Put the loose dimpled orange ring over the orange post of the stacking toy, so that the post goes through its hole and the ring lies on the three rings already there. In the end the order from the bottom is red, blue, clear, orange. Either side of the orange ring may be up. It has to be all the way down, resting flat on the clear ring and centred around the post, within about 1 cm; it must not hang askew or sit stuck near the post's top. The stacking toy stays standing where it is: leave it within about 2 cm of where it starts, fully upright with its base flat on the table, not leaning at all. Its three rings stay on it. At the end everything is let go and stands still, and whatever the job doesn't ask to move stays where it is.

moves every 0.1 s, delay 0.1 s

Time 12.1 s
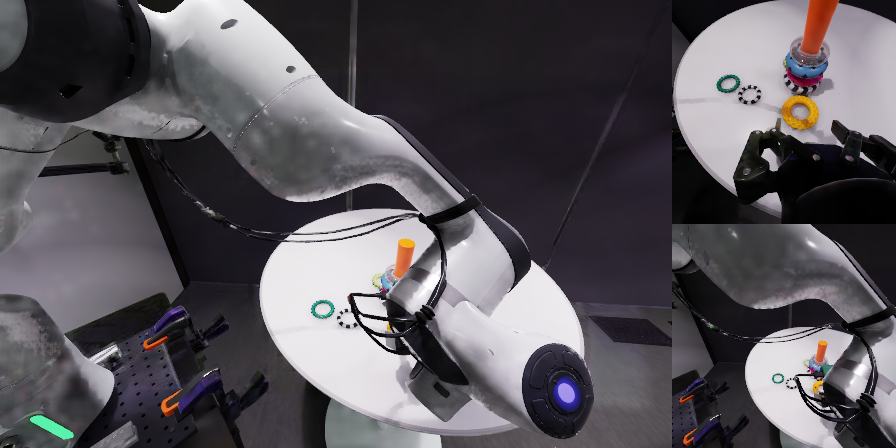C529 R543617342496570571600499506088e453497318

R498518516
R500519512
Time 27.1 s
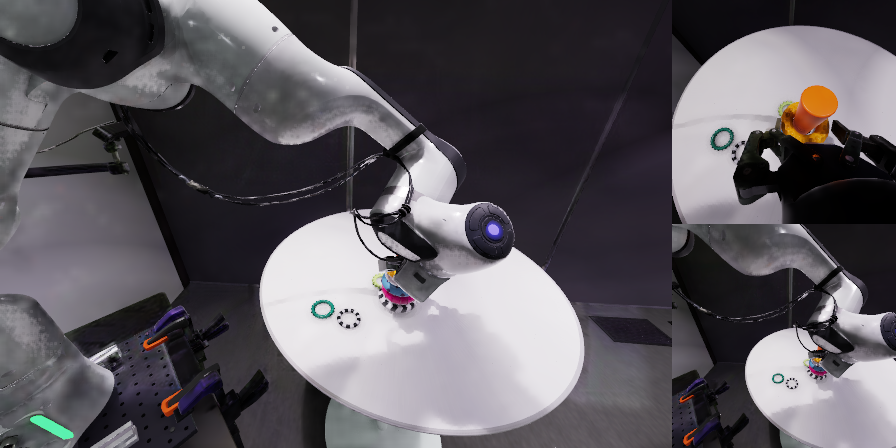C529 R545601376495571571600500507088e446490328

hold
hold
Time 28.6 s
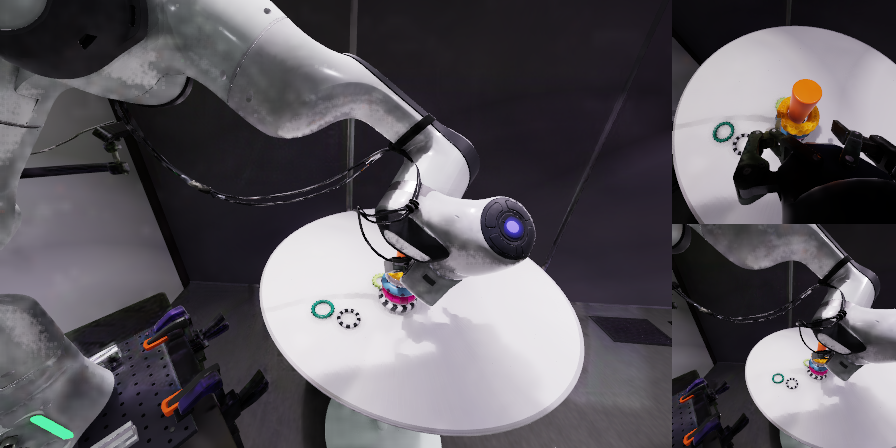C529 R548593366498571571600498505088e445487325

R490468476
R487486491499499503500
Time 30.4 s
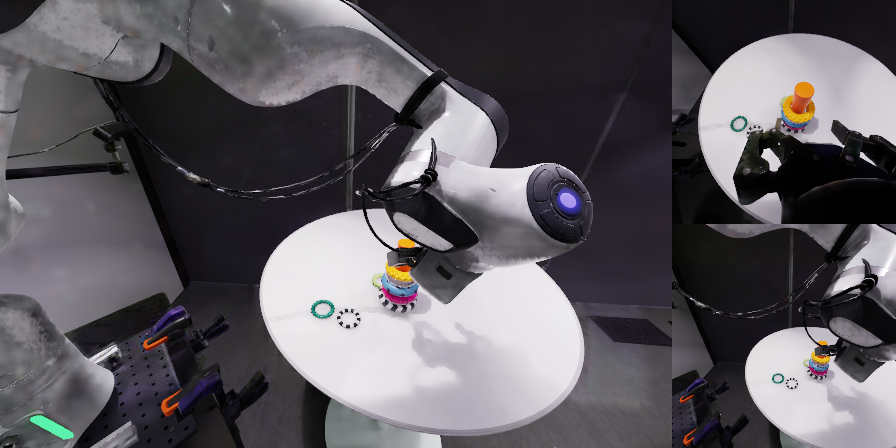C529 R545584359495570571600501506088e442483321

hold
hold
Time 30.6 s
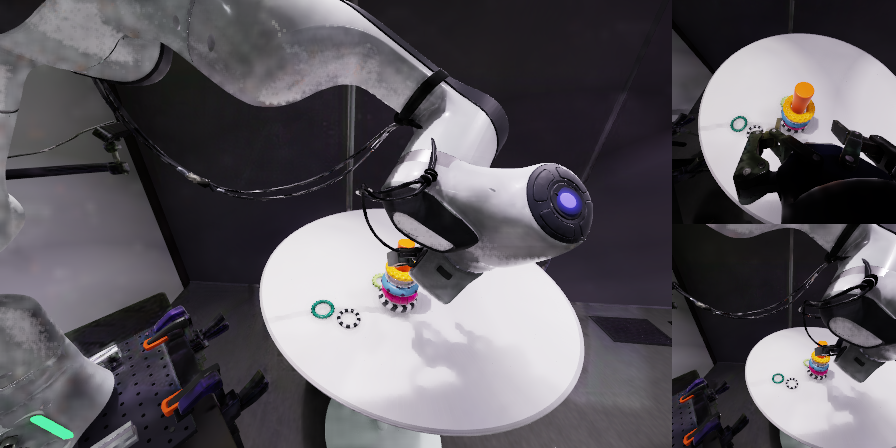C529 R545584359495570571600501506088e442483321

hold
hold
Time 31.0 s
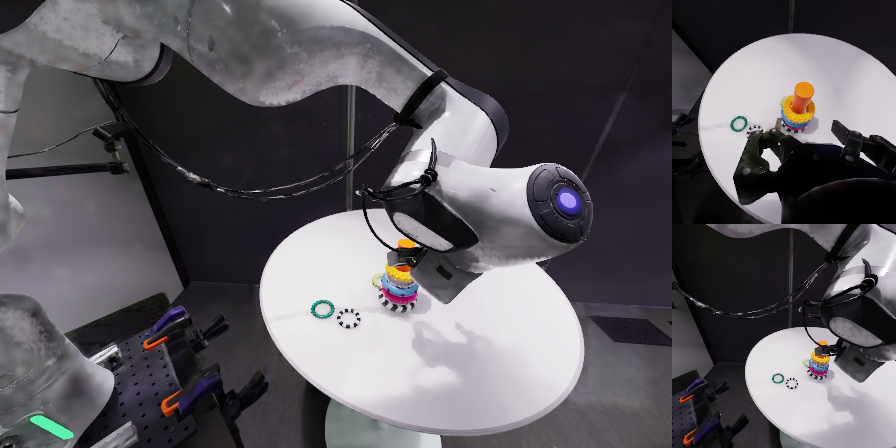C529 R545584359495570571600501506088e442483321

done
